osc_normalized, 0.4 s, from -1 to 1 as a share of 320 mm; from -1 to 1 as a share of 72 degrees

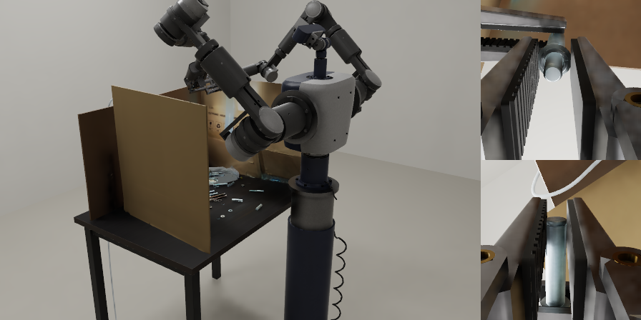R 597 -19 476, 52 82 -23, -56 12 -82, 10. L 562 19 505, 68 -50 -53, 44 86 -26, 16. Camera -712 1445 870, 55 -76 -34, -81 -59 0

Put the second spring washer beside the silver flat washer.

[0.000, 0.000, 0.000, 0.000, 0.000, 0.000, 1.00, -0.011, 0.008, 0.008, 0.000, 0.000, 0.000, 0.67]
